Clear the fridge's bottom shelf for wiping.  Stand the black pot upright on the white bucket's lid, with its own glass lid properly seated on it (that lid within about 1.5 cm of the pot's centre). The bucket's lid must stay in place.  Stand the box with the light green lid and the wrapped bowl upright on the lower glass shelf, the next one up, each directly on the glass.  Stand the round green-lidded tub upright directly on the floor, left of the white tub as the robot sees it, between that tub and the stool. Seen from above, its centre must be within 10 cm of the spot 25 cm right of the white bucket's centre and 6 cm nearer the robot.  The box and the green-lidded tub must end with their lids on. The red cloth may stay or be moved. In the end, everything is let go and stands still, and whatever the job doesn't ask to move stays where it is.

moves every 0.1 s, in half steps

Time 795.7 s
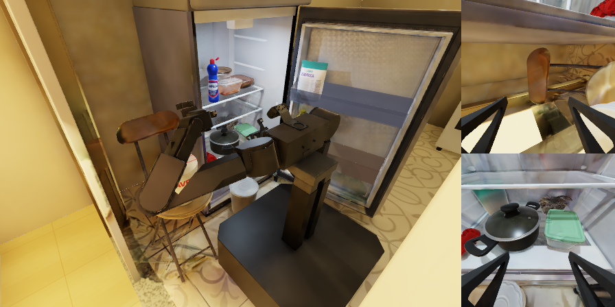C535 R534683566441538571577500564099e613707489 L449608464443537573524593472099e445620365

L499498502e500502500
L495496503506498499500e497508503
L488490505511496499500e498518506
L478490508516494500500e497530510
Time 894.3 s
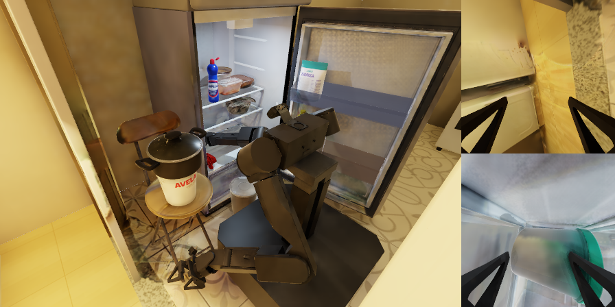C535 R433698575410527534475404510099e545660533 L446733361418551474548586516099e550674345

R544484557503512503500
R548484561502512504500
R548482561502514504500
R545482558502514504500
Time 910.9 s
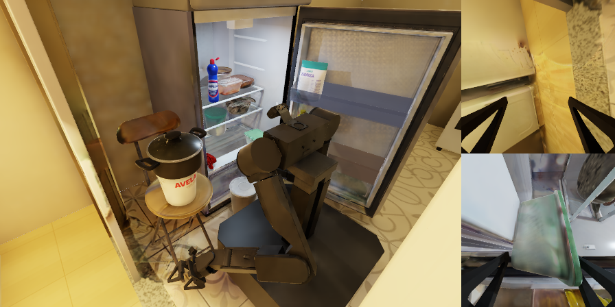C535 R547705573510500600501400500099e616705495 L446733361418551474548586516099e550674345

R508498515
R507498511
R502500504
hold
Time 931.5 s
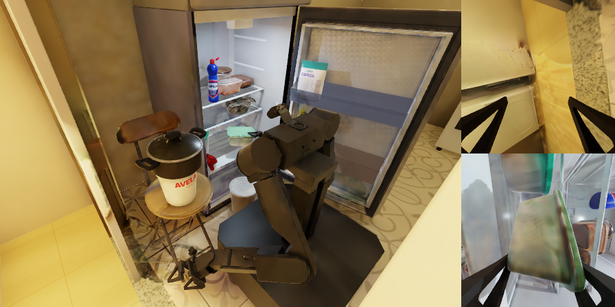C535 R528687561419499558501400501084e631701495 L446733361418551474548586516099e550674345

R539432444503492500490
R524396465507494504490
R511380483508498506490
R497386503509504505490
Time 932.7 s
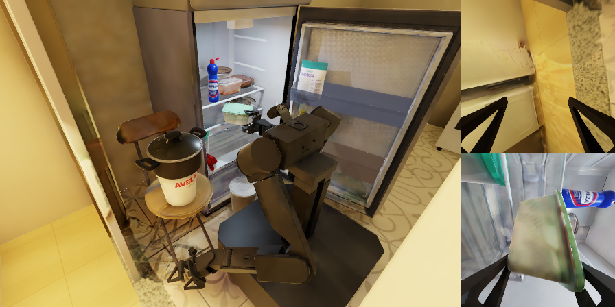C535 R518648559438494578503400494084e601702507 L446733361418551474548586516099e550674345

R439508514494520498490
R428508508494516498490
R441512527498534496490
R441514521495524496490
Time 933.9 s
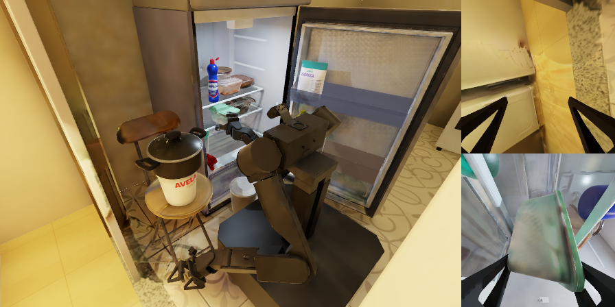C535 R495654567471499596503400499084e571698507 L446733361418551474548586516099e550674345

R483510514504500493490
R493518521502504494490
R490520518502504494490
R489522517501502493490e507490529
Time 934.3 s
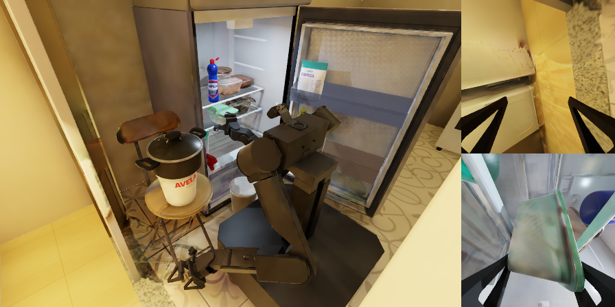C535 R494655569471497596503400498084e572697510 L446733361418551474548586516099e550674345

R489520517499502494490e510488535
R493512515504502493490
R497512510501504493490
R496512507501502493490
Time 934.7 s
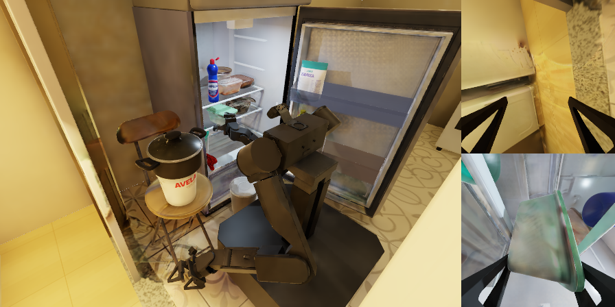C535 R493656570471497596503400498084e573695514 L446733361418551474548586516099e550674345

R496512507499502494490
R498512506499502494490
R499512507499504494490
R498508506
R499508504
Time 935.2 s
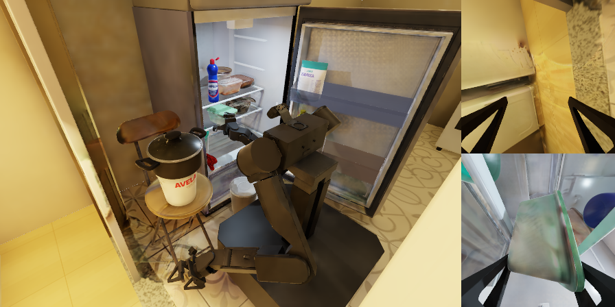C535 R492656570471498596502400498084e573695514 L446733361418551474548586516099e550674345

R499508502
R502508501
R500508500
R500508500
R500506500
R500506500
R502506501
R500506500
R500504500
hold
R499502502500500500517
R500502503500500500517
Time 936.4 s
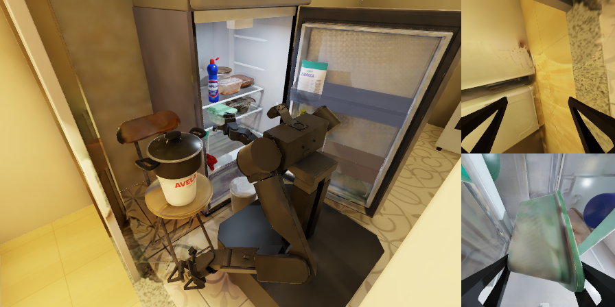C535 R492657571472498596501400498090e573695514 L446733361418551474548586516099e550674345

R500502500501500498516
R501494498
R501492498
R501492498
R501496498
R509498474
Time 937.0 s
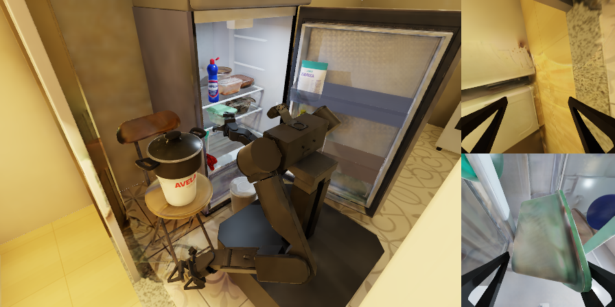C535 R492657571472498596500400497099e573695514 L446733361418551474548586516099e550674345

R517498449
R526492441497494503500
R531488447496490502500
R541466482495486503500e533502517
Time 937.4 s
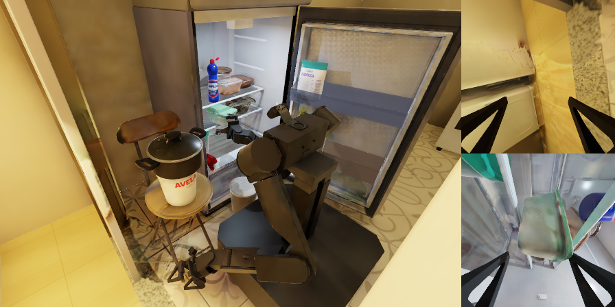C535 R497657562468501595498400500099e577697511 L446733361418551474548586516099e550674345

R548458508495482503500e541494539
R552452538500488503500
R538448545498492506500
R502462538499496504500
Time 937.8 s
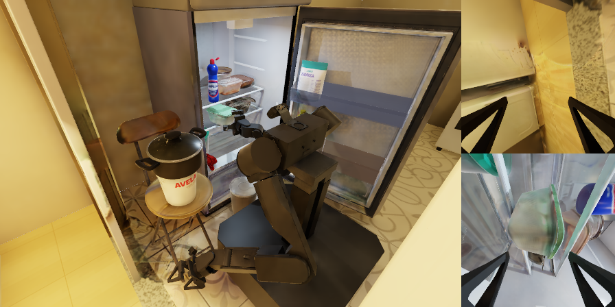C535 R503652566458504591497400503099e582696518 L446733361418551474548586516099e550674345

R481476536
R463494535
R458506535
R459504531
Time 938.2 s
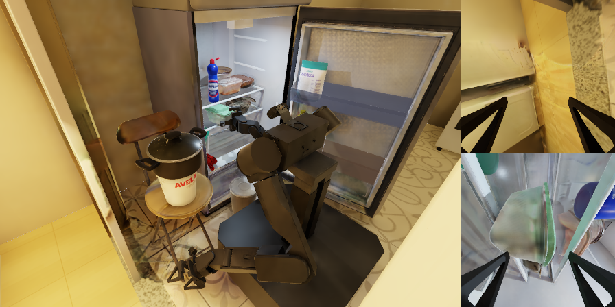C535 R498650573459503591498400502099e579693522 L446733361418551474548586516099e550674345

R461504525
R466502519
R478502511
R481500507
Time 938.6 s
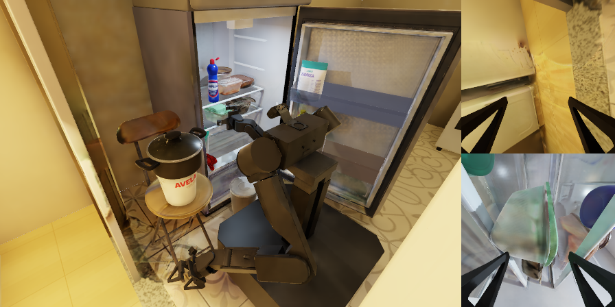C535 R494650576459503591498400503099e576690524 L446733361418551474548586516099e550674345

R479498506
R476498506
R476498506
R479498506e490488512
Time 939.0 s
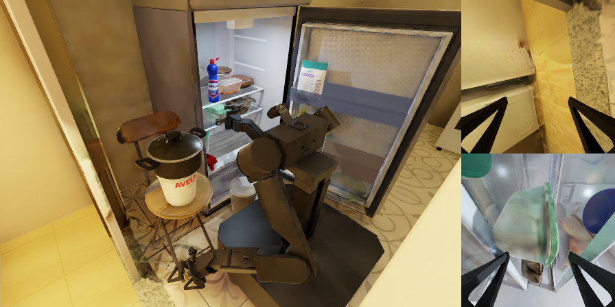C535 R491650578459503591498400503099e575689525 L446733361418551474548586516099e550674345

R478498505e489486514
R482496503
R492498504
R496498502
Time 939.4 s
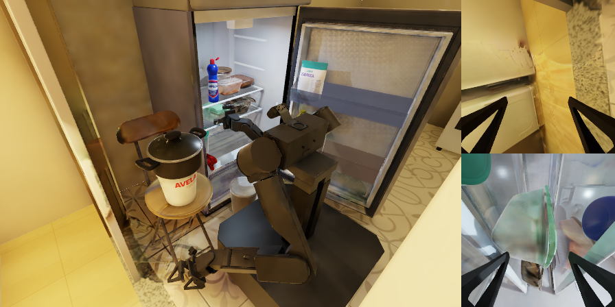C535 R489650578459503591498400503099e573688526 L446733361418551474548586516099e550674345

R494498501
R494498501
R496498502
R496498499
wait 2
R507500479500500500460
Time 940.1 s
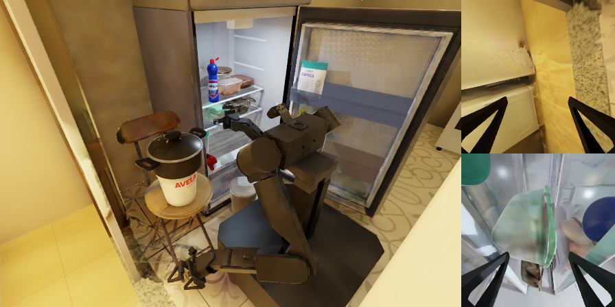C535 R489650579459504591498400503092e573688526 L446733361418551474548586516099e550674345

R518500460500500500460
R524498442500498503460
R526500434500498503468
R510528438499484502484
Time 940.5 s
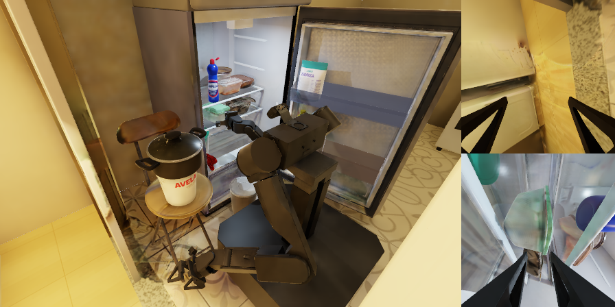C535 R492650570458503591498400503035e576691523 L446733361418551474548586516099e550674345

R495548444499470504495
R500552466498478499500
R505560475499478494500
R491556467500468500500
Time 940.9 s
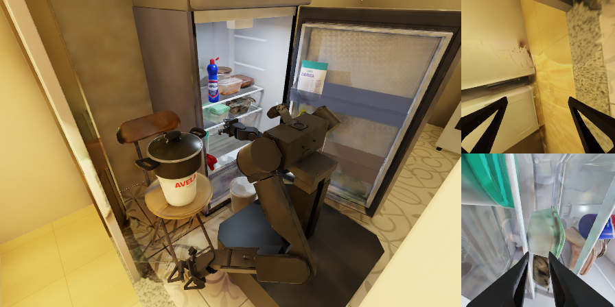C535 R489658562440503580499400503032e584695521 L446733361418551474548586516099e550674345

R501544477501480498500
R498558480499480494500
R482552472500468497500
R478566476499466494500
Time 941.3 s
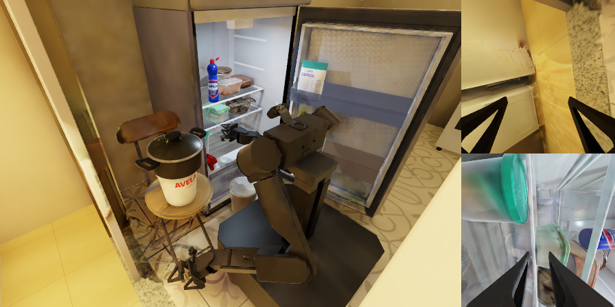C535 R486665557425500566500400501032e592695523 L446733361418551474548586516099e550674345

R479572485498468493500
R486554491496482492500
R487540497498484493500
R479530493500478497500
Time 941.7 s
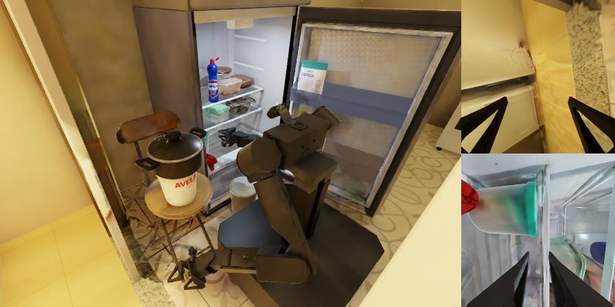C535 R481673553414503552498400503032e596693525 L446733361418551474548586516099e550674345

R480536499499480494500
R491522508499492494500
R489510507501494496500
R486506501501490498500
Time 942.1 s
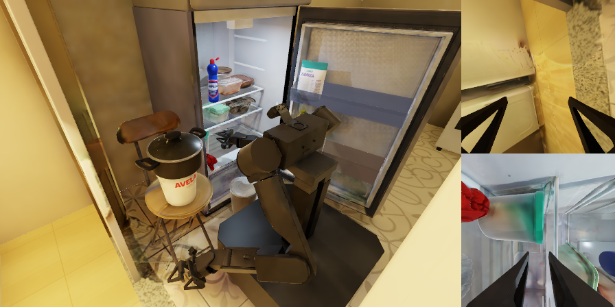C535 R478676553410505544496400503032e596692528 L446733361418551474548586516099e550674345

R486508504500490497500
R489510507500492497500
R489510507500492497500
R489512504500492497500
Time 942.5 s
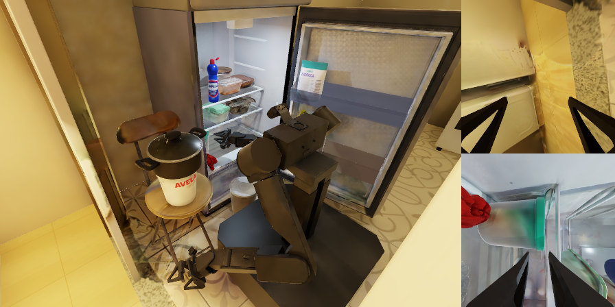C535 R474677553407506537495400503032e594690530 L446733361418551474548586516099e550674345

R491508505501492496500
R496506505
R502504507e500502497
R505506504e502506494
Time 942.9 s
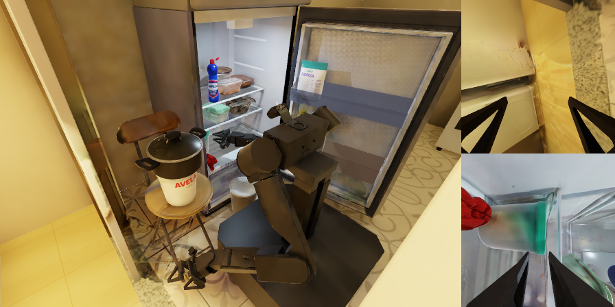C535 R473677553406507534493400502032e594689531 L446733361418551474548586516099e550674345

R505504504
R503502505
R503502505
R503502503
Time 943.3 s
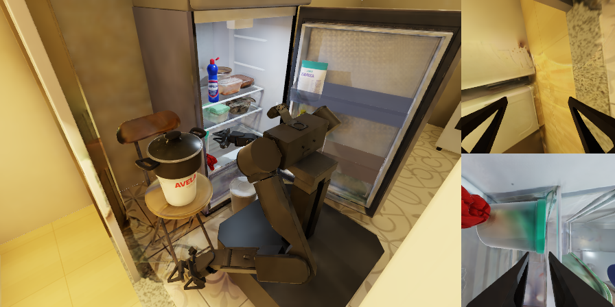C535 R473677554406507534493400502032e594689531 L446733361418551474548586516099e550674345

R502504501
R501504498
R501504498
hold
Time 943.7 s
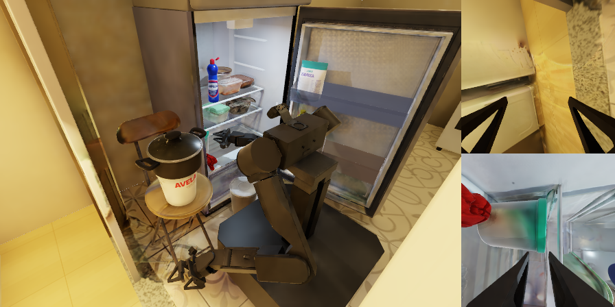C535 R474678554406507534493400502032e594689531 L446733361418551474548586516099e550674345

hold
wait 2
R486498504
R472498508
R464498512
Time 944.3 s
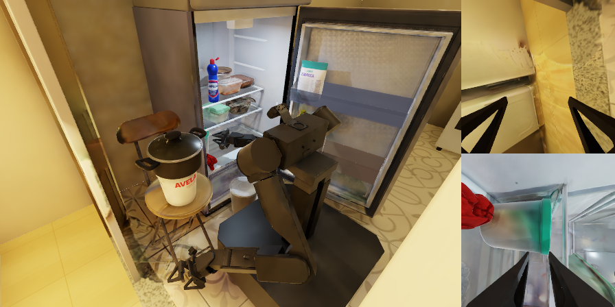C535 R471680555407509535492400503032e592689530 L446733361418551474548586516099e550674345

R464488512
R471488510
R482494503
R485496503
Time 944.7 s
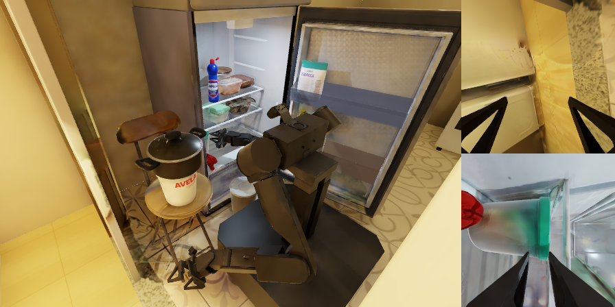C535 R468679557407508535493400503032e588688531 L446733361418551474548586516099e550674345

R482494503
R479490503
R477488502
R479492501
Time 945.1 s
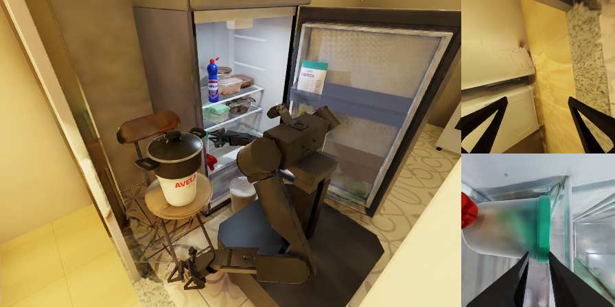C535 R465679558407508536493400503032e586688531 L446733361418551474548586516099e550674345

R484494500
R488494495
R489494494
R491494492
R491494492
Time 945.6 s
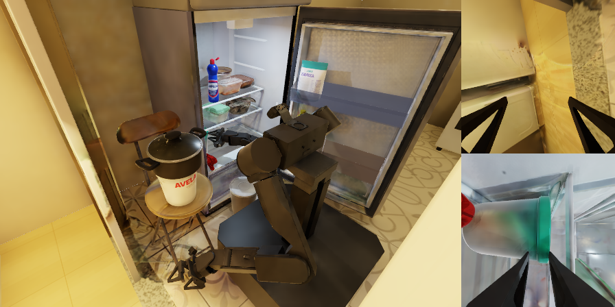C535 R465679559407508536493400503032e585687531 L446733361418551474548586516099e550674345

R491492492
R492494494
R494494495
R497494495
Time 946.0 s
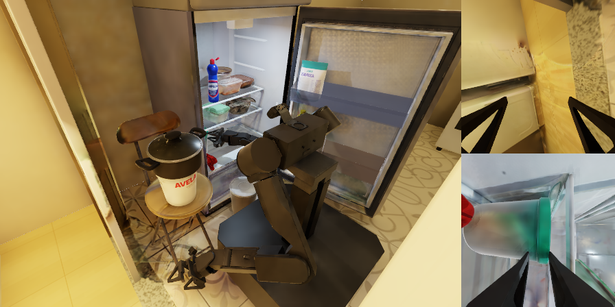C535 R464679559407508535492400503032e584687532 L446733361418551474548586516099e550674345

R497494495
R497492495500500503468
R497490495500500503468
R498496496500500500481
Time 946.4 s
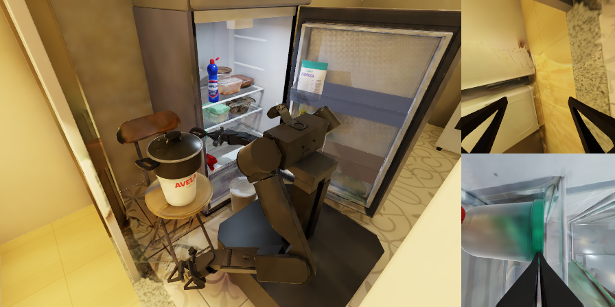C535 R463676558407506535495400502001e584687532 L446733361418551474548586516099e550674345

R503508497
R522506508498504499500
R539506519498508499500
R556502526500514500500
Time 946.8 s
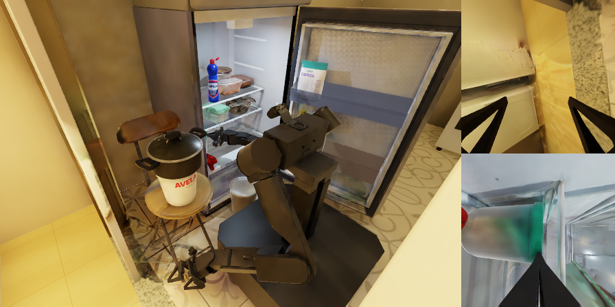C535 R463676557407506535494400502000e583687532 L446733361418551474548586516099e550674345

R571508530500518500500
R579512524498524499500
R581508515498526499500
R578498500500522500500
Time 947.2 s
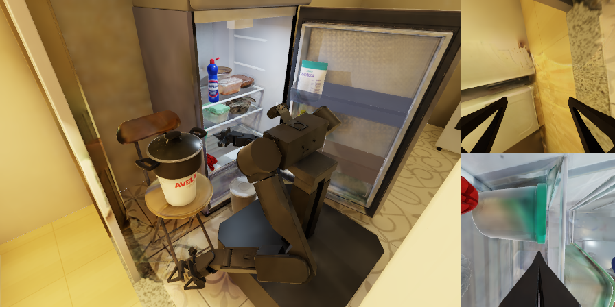C535 R476677559413508549493400504000e592691528 L446733361418551474548586516099e550674345

R579496498502522501500
R579496493502520501500
R578502484500516500500
R575500479502514501500
